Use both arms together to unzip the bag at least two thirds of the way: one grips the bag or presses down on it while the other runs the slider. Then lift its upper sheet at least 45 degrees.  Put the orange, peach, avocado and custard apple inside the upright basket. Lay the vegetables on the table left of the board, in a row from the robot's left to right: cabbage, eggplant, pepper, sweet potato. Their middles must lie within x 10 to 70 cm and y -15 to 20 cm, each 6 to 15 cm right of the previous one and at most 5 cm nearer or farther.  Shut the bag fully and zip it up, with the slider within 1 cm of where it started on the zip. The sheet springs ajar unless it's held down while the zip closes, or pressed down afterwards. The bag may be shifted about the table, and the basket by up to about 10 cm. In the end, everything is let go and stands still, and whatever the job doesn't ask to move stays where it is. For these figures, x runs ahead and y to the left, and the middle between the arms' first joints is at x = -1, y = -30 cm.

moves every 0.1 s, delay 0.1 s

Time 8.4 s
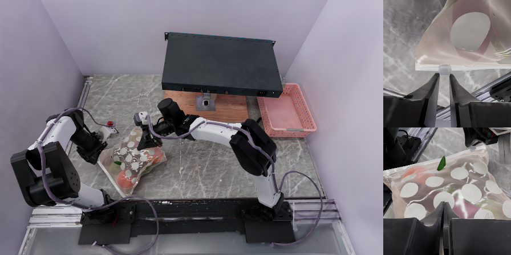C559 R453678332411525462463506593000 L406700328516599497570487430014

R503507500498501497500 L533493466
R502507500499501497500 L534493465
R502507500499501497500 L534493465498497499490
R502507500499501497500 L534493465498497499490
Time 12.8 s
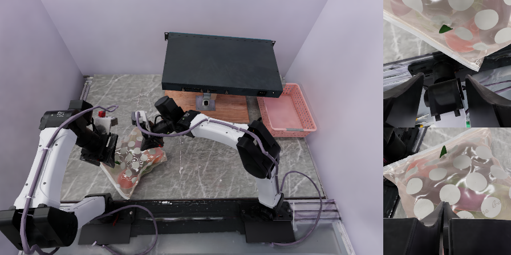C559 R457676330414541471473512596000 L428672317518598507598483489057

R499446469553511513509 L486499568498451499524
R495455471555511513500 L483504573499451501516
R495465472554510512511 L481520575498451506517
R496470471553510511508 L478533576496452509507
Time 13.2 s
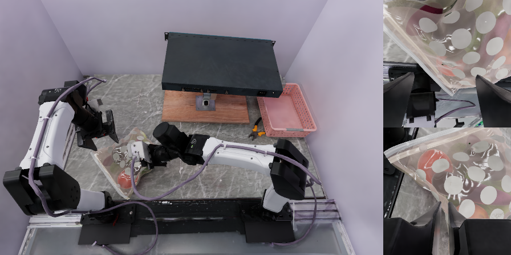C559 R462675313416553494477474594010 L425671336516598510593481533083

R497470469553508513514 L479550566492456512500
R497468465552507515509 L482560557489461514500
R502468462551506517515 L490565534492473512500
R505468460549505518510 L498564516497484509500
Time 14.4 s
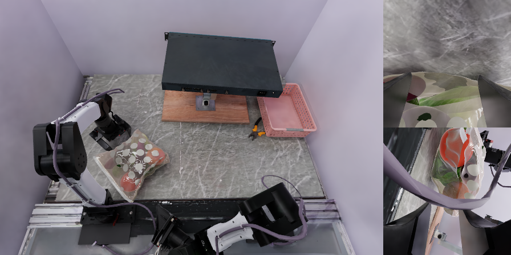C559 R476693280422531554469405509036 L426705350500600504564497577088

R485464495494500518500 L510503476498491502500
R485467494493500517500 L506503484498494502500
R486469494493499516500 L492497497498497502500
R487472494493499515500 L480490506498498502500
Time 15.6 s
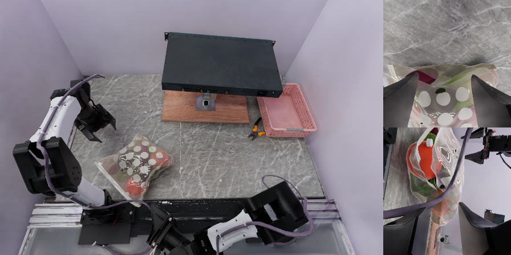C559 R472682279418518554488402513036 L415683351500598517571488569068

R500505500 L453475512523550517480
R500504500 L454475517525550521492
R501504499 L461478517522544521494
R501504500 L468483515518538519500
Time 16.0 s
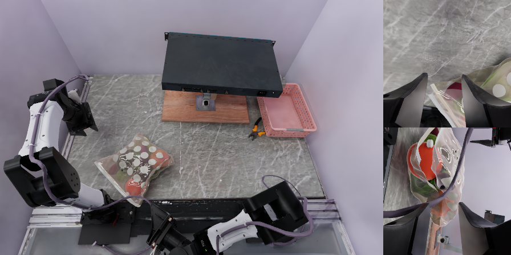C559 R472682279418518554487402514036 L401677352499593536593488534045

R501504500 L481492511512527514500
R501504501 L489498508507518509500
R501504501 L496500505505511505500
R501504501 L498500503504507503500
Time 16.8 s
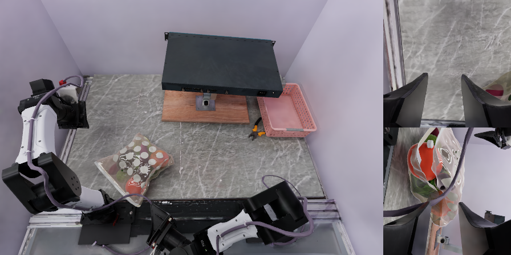C559 R472682278417518554487402514036 L395674355499588547600498505044

R501503501 L499499502
R501503501
R501502501
hold
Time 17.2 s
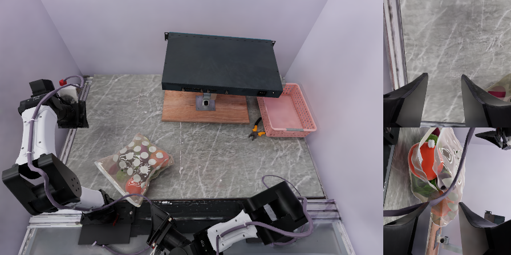C559 R472683278418518554487402513036 L395673356498587548600499504044

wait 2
R491503505500502500500
R481506509500503500500
R471507513500504500500
R464502516499504502500
R464496517498503504500
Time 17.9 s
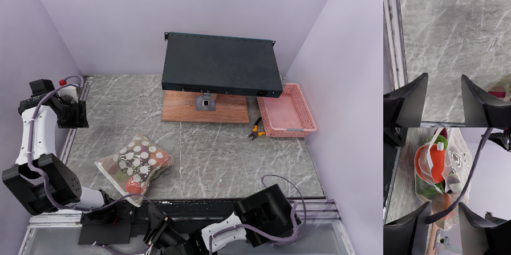C559 R468688281420521556483402512036 L395673356498587548600499504044

R466494517498502504500
R468495517498501504500
R469495517498500504500
R476494511499500504500
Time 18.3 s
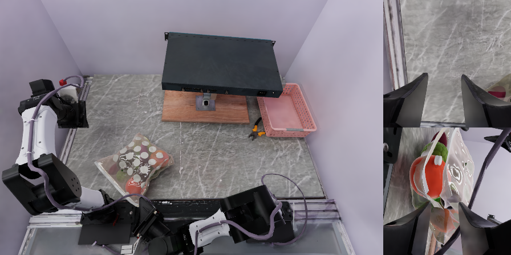C559 R460689286421521558483402513036 L395673356498587548600499504044

R483492506499499504500
R489491502499499504480
R492490501498500504480
R492490502498500505486
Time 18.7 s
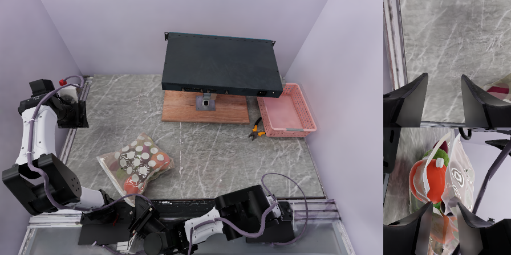C559 R457690288421522557482402513031 L395673356498587548600499504044

R493490502498501505500
R493490503498501504500
R495492502499501504500
R497495501
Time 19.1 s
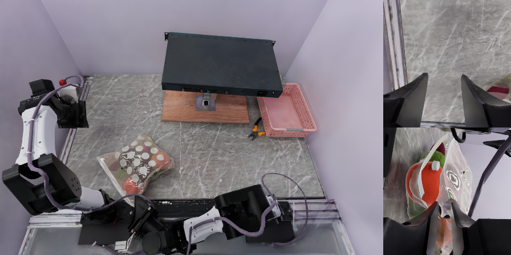C559 R455689288421520557484402513016 L395673356498587548600499504044

R501487501494500507500
R503478503489500511500
R507465506483500517500
R510451509478500522500
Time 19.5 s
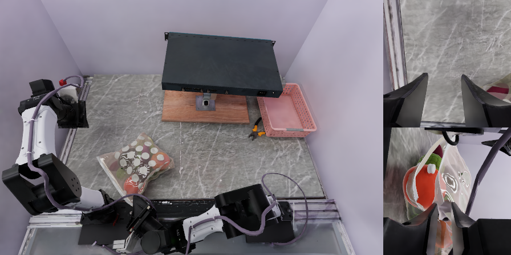C559 R454687288420519557489402518016 L395673356498587548600499505044

R516445512476500524500
R519448513475500524500
R522459515475499521500
R524467516475499520500
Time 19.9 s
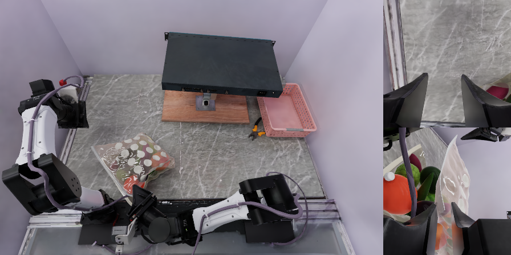C559 R457669292417509554515409538016 L395673356499588548600499505044

R526472519475498519500
R528473520475498520500
R530475521475498520500
R531477521475497520500
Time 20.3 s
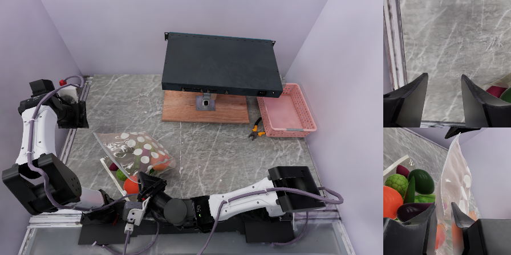C559 R462658299416503554532422555016 L395673356498588548600499505044

R532482522475497520500
R532485523474496521500
R532490524474496521500
R532494524474495521500
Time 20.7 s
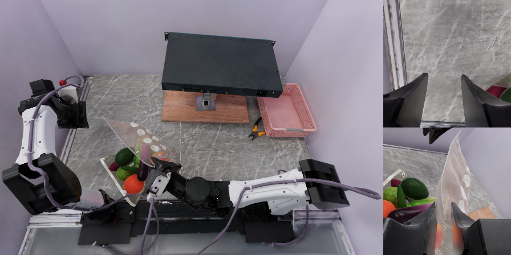C559 R473647309417495555550449570016 L395673356498588548600499505044

R533498524474495521500
R533501523474494521500
R529504518476494519500
R524505514478493518500
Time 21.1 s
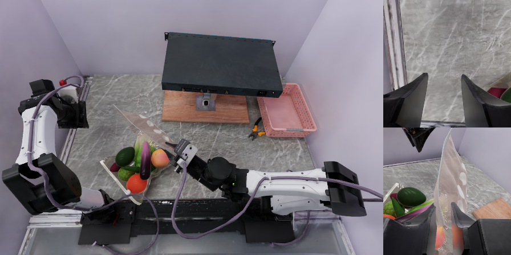C559 R484644321419489558559478578016 L395673356498588548600499505044

R513508503485493512500
R505509496490494507500
R500508491494494503514
R500508491496495501514
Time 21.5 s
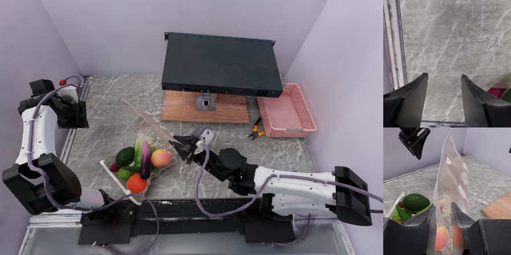C559 R488643325420486558559497581018 L395673356498588548600499505044

R501508493498496500510
R502509494
R503507496
R502503498
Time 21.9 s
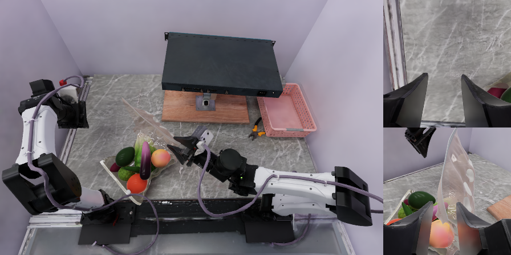C559 R488645324418488555556499583030 L395673356498588548600499505044

R513500491
R525502484
R534505478
R535506476
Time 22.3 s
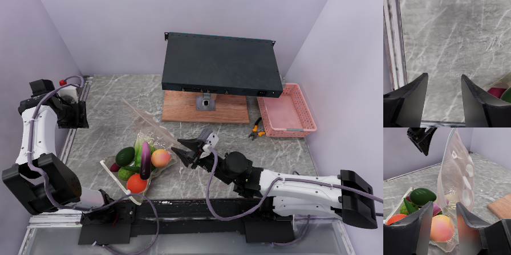C559 R491645322417487555555499583030 L395673356498588548600499505044

R522511486499502497500
R510517496498503493500
R501520503498504492500
R498520503498503491500
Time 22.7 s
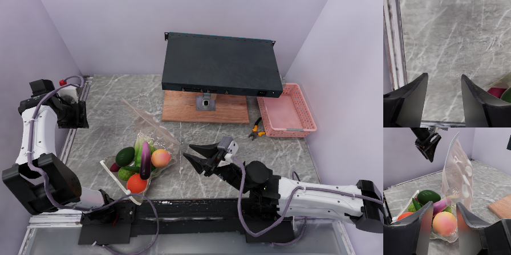C559 R501641315418480553554502584030 L395673356498588548600499505044

R498516502499502493500
R498514501499502494500
R498510501500501495500
R499506501500501497500
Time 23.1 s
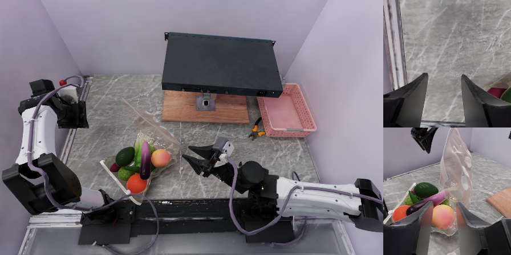C559 R500646316418486555555501583030 L395673356498588548600499505044

R500503501
hold
R500498500
R500498500
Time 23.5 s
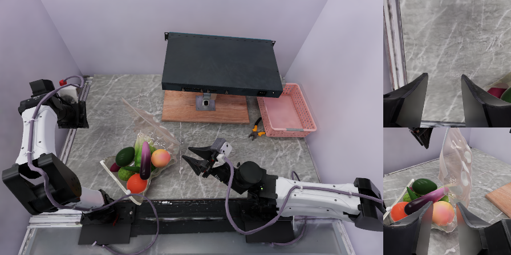C559 R500647316418488556556500583030 L395673356498588548600499505044

R500498500
R500498500
R500498500
R500498500
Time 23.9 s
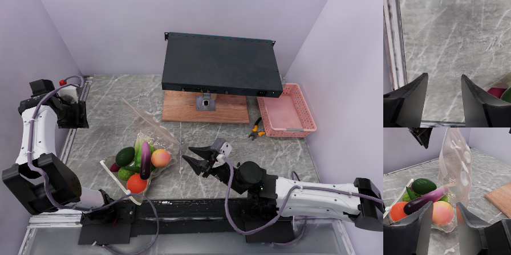C559 R500647316418488556556499583030 L395673356498588548600499505044

R500498500
R500498500
R493508490494503496500
R485518479488505491500
R471528473484510481510
R463530477482516474510
R459530490484520470519
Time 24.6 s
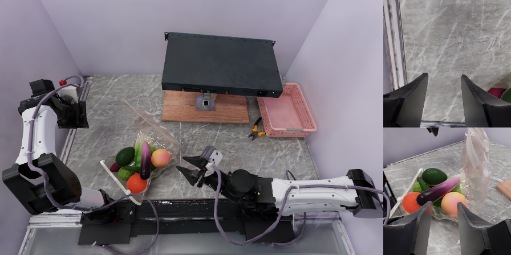C559 R496651308416497554554500584032 L395673356498588548600499505044

R460532498485522470512
R463531508485522474520
R463527514483522479513
R462527521480522486522
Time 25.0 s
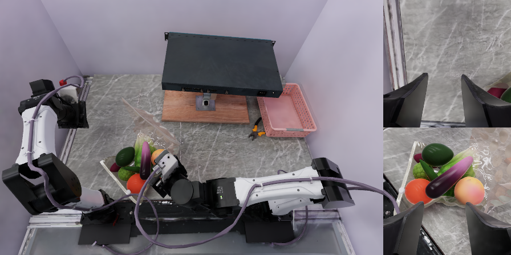C559 R475660304430532564566493575058 L395673356498588548600499505044

R462527528477523491514
R463526535475525497520
R462524534473526501511
R464525531474526504508
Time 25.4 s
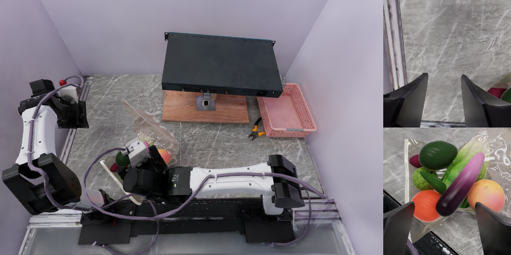C559 R459667312447550569579500561082 L395673356498588548600499505044

R467526528476526504500
R475528524479525504500
R480527522481524503500
R494520515487518501500
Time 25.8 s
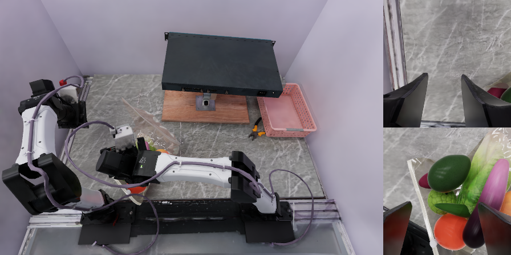C559 R444673321459562567590516540086 L395673356498588548600499505044

R504511509491513500500
R512504504495508498500
R509497503497505500500
R506494504499504501500
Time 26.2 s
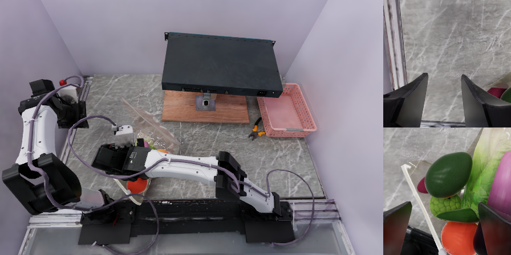C559 R442679323466568565594519529086 L395673356498588548600499505044

R504494504499504501500
R504494505500503501500
R503494505
R502498504
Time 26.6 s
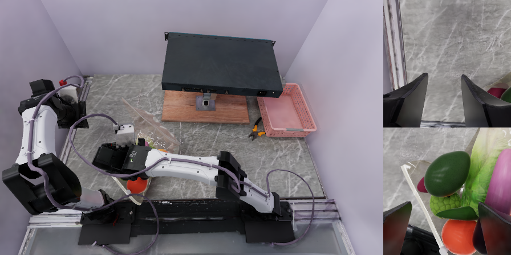C559 R443678323467568565594520527086 L395673356498588548600499505044

R502498502
R501498501
R501498500
hold
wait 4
